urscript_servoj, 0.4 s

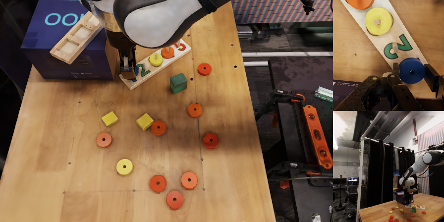R joints 4 28 -8 -103 5 131 -16, 652 -38 42, -1 0 -100, -16 99 1, 36. Camera 530 328 552, 4 -45 -89, -100 -9 0
servoj([0.0712, 0.4952, -0.1472, -1.7934, 0.0881, 2.2798, -0.2742])
rq_move(143)

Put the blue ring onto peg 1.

servoj([0.0723, 0.4982, -0.1478, -1.8042, 0.0895, 2.3040, -0.2714])
rq_move(253)
